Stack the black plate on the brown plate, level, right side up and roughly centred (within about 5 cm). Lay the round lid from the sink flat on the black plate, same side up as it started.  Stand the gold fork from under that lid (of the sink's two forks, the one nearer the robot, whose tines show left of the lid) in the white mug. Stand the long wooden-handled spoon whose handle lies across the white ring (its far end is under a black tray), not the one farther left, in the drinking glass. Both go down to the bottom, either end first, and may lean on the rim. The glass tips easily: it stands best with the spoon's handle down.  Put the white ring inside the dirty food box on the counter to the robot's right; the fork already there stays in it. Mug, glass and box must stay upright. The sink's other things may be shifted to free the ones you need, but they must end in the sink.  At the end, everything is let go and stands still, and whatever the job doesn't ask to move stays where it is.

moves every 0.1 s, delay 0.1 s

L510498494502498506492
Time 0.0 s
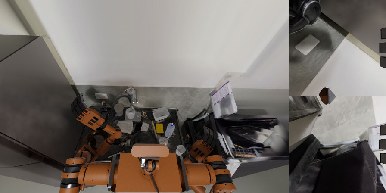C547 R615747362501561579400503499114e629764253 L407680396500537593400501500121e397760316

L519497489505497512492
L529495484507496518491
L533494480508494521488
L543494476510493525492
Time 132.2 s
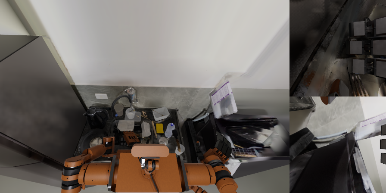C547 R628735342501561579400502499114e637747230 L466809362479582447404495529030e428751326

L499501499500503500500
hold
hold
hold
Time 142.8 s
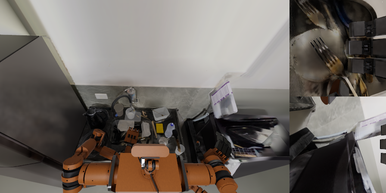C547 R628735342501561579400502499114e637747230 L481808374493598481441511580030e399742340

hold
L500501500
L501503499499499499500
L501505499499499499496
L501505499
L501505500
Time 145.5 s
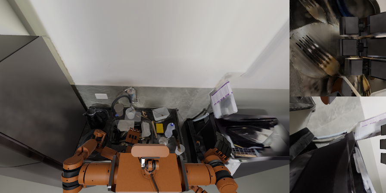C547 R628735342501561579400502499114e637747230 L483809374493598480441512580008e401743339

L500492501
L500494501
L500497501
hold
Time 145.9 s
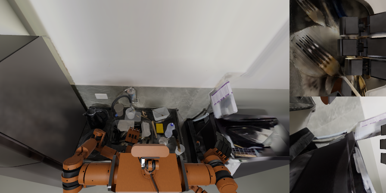C547 R628735342501561579400502499114e637747230 L483807374493598480441512580008e400742340

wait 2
L501494501
L501489501
L501482502
L501479502
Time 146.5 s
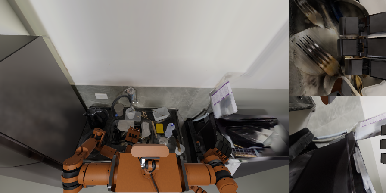C547 R628735342501561579400502499114e637747230 L483804374493598480441512580008e400740341

L505471504498502502500
L508466504497503504500
L514463504496507502500
L519465502494511501500
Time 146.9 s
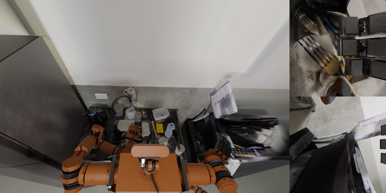C547 R628735342501561579400502499114e637747230 L487789376488596477445513582008e399732347

L525469501493516499500
L529472499493520496500
L531477495492522492500
L531482491490522490500e468487499
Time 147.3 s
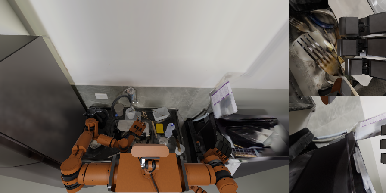C547 R628735342501561579400502499114e637747230 L499778375486594470470525592008e393720353

L529480485487520489500e471494496
L528478479483517487500
L524476472479513488500
L521473467477510489500
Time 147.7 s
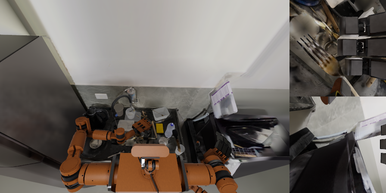C547 R628735342501561579400502499114e637747230 L510769366492586450500550587008e384715353

L518472467475507491500e496496500
L516472467473505492500e499501499
L513474466470502493500
L509476468470502495500
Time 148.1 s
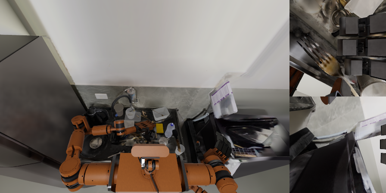C547 R628735342501561579400502499114e637747230 L517758352497561421514578560008e383710354

L506476471470501497500
L504476471470501498500e502510498
L503478474471499499500e503526493
L504479475470498500500
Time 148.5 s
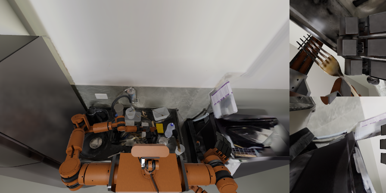C547 R628735342501561579400502499114e637747230 L519748340497523403517596522008e384710355

L503484480470497502500
L504483485471494502500e505528491
L504486490472492504500e504531489
L504489494473491505500
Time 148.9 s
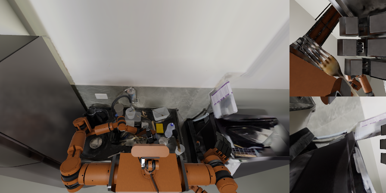C547 R628735342501561579400502499114e637747230 L521741334506479402514597480008e386718352

L503490496473491506500
L503490497474491507500
L504490498474490507500e503516492
L504491499474490507500e503519491
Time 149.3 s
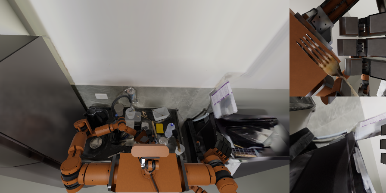C547 R628735342501561579400502499114e637747230 L522737333521449417510586450008e386722351

L506493500474490507500
L507494502474490508500
L509495505475489508500
L511497506475489509500
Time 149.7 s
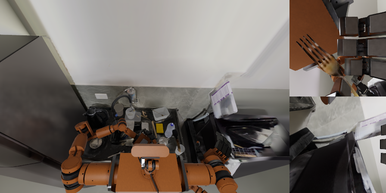C547 R628735342501561579400502499114e637747230 L525733335540425447513562422008e388727349

L512498508475489509500e511509497
L512497509476489509500e512510497
L513497509475489509500
L513497509475489509500
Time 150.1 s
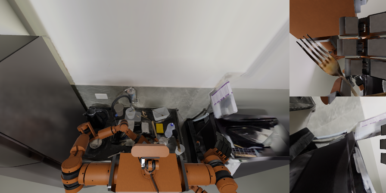C547 R628735342501561579400502499114e637747230 L531732339559420492524527407008e393730348

L513499510476489509500
L513499510476489508500
L513500510476488508500
L513501510477487509500
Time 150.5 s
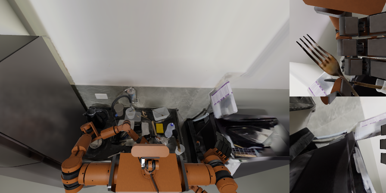C547 R628735342501561579400502499114e637747230 L537732344567433531539496408008e398730349

L512502510479488508500
L512502509481490507500e515505498
L509502507485491506500e513505498
L507502505489493504500
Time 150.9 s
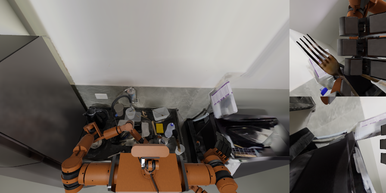C547 R628735342501561579400502499114e637747230 L541733348566452557554478419008e403731349

L504501503494497502500
hold
hold
hold
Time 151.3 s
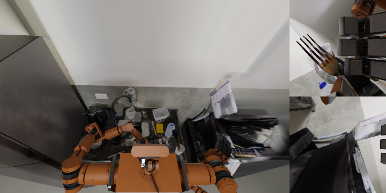C547 R628735342501561579400502499114e637747230 L542734349565458564558474423008e405732348

hold
L501506500
L501512500
L501518499
L502523499
L501526499500499500500
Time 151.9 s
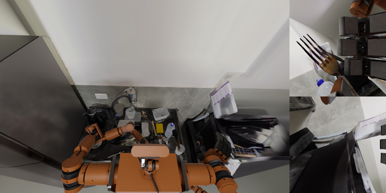C547 R628735342501561579400502499114e637747230 L543739349565458563558474423008e405734347

L500526499
L500523498
L500521499
L501516499
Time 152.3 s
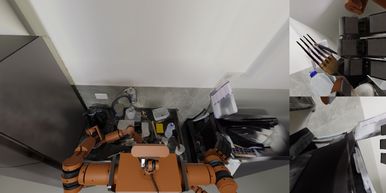C547 R628735342501561579400502499114e637747230 L543748348564457564559474423008e405739343

L502513500
L502509501
L501506501
L501503500
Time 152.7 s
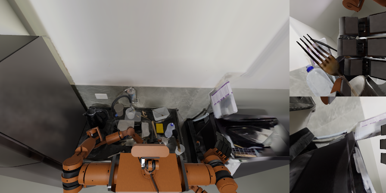C547 R628735342501561579400502499114e637747230 L544754349564458564559474424008e405741341

hold
hold
hold
hold
L500500500500500500532
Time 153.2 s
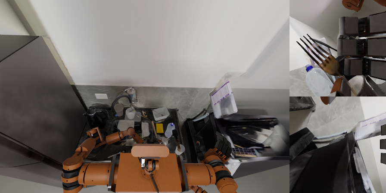C547 R628735342501561579400502499114e637747230 L544754349564458564559474424008e405741341

L500500500500500499532
L500500500500500500508
hold
hold
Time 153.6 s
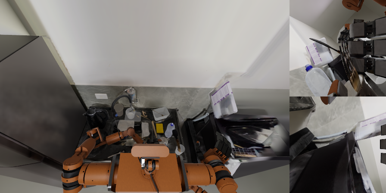C547 R628735342501561579400502499114e637747230 L544754349564458564559473424039e405741341

hold
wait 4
L499499499
L499498499
L495494496
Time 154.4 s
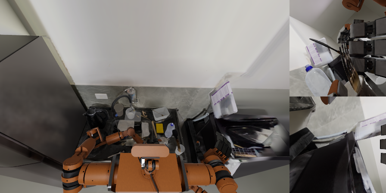C547 R628735342501561579400502499114e637747230 L544754348564458564559473424039e404741341

L492489492
L486484487500500499510
L480481483500500499510
L481484485500500500505
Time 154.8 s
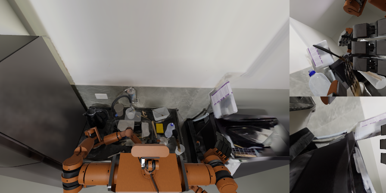C547 R628735342501561579400502499114e637747230 L540748344564458564559473424047e400740341

L484486487501500500506
L492492494
L498498499
hold
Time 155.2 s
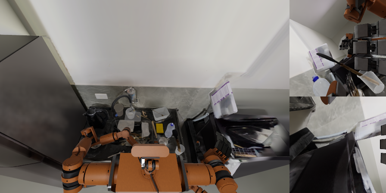C547 R628735342501561579400502499114e637747230 L534744339564457564558473423052e395739342

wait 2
L498495501503502499500
L497490501506504498500
L495487500510506496500
L493485499514507494500
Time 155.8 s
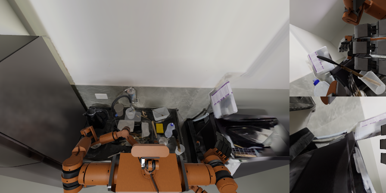C547 R628735342501561579400502499114e637747230 L533741339566449556553478418052e393737343

L489487497519509493500
L487488495522511492500
L485493493524512491500
L483495491526513490500
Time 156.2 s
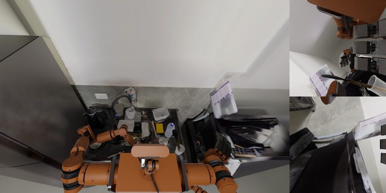C547 R628735342501561579400502499114e637747230 L529736337565430530539497408052e389735343

L483498491526513490500
L484499491527513490500
L485502493528513491500
L486503495528512492500
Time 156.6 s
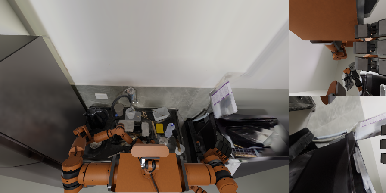C547 R628735342501561579400502499114e637747230 L522735332554417485522531407052e383734342

L487505497528512492500
L488506497529512492500
L488507498529511493500
L488507499529511493500
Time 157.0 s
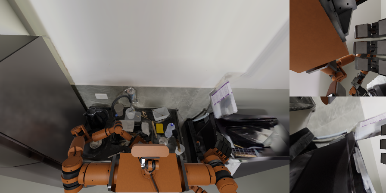C547 R628735342501561579400502499114e637747230 L516737330537428442511566426052e380732343

L489507499529512493500e496499499
L489507498529512492500e496500498
L489506498528511492500
L489507498528511493500
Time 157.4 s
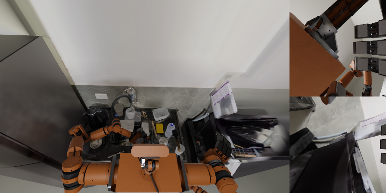C547 R628735342501561579400502499114e637747230 L511739329517458411510591459052e378730343

L490508501529510494500
L490510504530509495500
L491514509531508497500
L493517513531506498500
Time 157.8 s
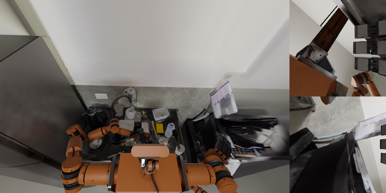C547 R628735342501561579400502499114e637747230 L507744330500500400514599500052e375728343

L495520519532503500500
L495522523533501501500
L495524526533501503500
L495524527533500504500
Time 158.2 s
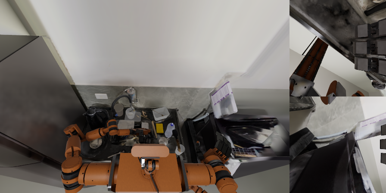C547 R628735342501561579400502499114e637747230 L504753340495551414515585550052e372727342

L494523530532499506500
L494523532531498507500
L493523537531496510500
L493522538530494512500e515504505
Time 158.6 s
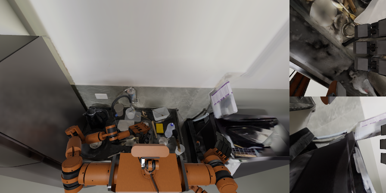C547 R628735342501561579400502499114e637747230 L501763354489584447505554584052e375730342

L494520537526490512500e523504507
L494518537525488512500
L497516530519483511500
L500516523513478509500
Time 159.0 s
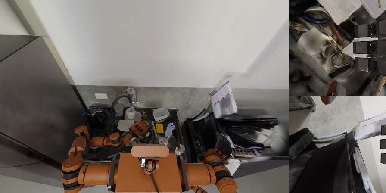C547 R628735342501561579400502499114e637747230 L499772369479595475481521596052e389737341

L503512517509473507507
L504511512506470505507e570521486
L505511509504470503500e567512485
L504511508504472503506
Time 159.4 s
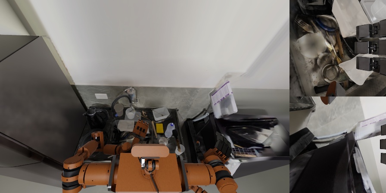C547 R628735342501561579400502499114e637747230 L499777375481595476441508581059e413747334

L504516503503477502506
L503520500503480502500
L503519498503487501500
L501522496502492501500
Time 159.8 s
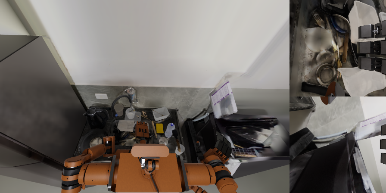C547 R628735342501561579400502499114e637747230 L500784377486596476421504562063e431750326

L501519496501495501500
L500516496501496500500
L500508498e503506489
L499502499e500504493
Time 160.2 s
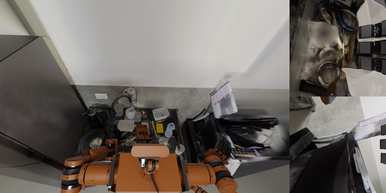C547 R628735342501561579400502499114e637747230 L500791375487596477417502556064e435751321

hold
hold
hold
L498506500500500500493
L495512500500500500493
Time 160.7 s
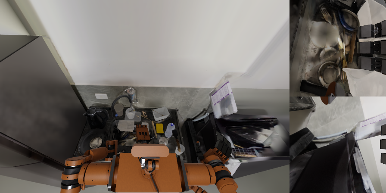C547 R628735342501561579400502499114e637747230 L501792375487597477417502556054e435753320

L492519500500500501489
L490523500500500501486
L492523499
L495520499e496508489
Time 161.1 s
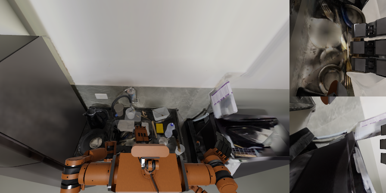C547 R628735342501561579400502499114e637747230 L497799375487596477417502555042e433754318

L498516500e498507489
L499513500
L499510501
L499507501
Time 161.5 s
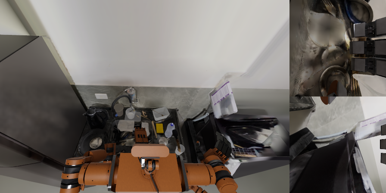C547 R628735342501561579400502499114e637747230 L497806375486596477417502556042e432756315

L497506502500500500492
L496505504500500500492
L497504504500500500496
L497504503500500500495e497504494
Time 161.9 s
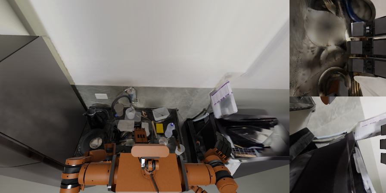C547 R628735342501561579400502499114e637747230 L496808376487596477417502556025e431757314

L498505502500500500496e498505492
L499505500500500500494
L500504499
L500503500
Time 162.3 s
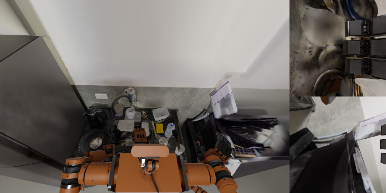C547 R628735342501561579400502499114e637747230 L495810377487596477417502556022e430758313

L500503500500500500489
L500503499500500500489
L500502499
L500502500
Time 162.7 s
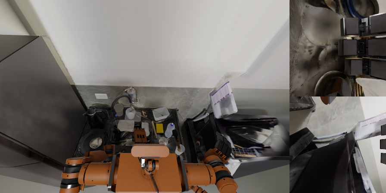C547 R628735342501561579400502499114e637747230 L495811377487596477417502556010e431758312

Le500503493
Le500503493
hold
hold
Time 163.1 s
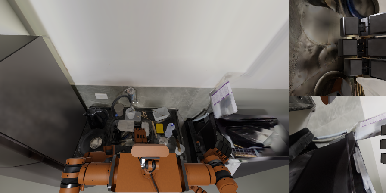C547 R628735342501561579400502499114e637747230 L495811377487597477417502556010e431759311

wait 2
L500498499
L499495500
L499490500
L499487501
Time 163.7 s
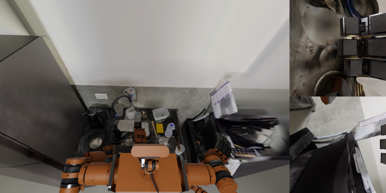C547 R628735342501561579400502499114e637747230 L495810376486596477417502556010e430759311

L499485501
L497484502
L498485502
L498488501
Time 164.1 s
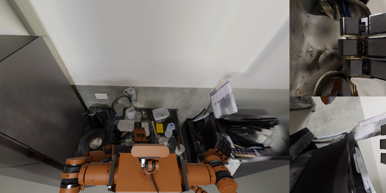C547 R628735342501561579400502499114e637747230 L495804377486596477417502556010e429758312

L499493501
L499498501
hold
hold
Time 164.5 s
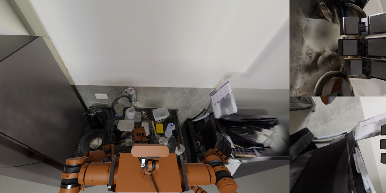C547 R628735342501561579400502499114e637747230 L494802377487596477417502556010e428758313

L499493501
L499485501
L499476504501502500500
L499470507501504501500
L500463513502508502500
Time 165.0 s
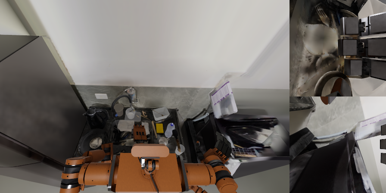C547 R628735342501561579400502499114e637747230 L494794378485596477418501558010e426757316

L502456517503512502500
L509456524504515503500
L515458529505516503500
L522462533507516502500
